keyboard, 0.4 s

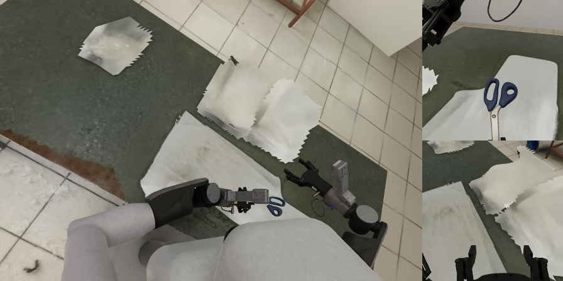R 593 750 209, -43 57 70, 85 -1 53, 70. L 484 882 100, 86 50 1, -1 4 -100, 11. Camera 959, 33 89 32, 94 -35 0

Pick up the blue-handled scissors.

L> a24 r9 w12 k1 q3 j1 x11
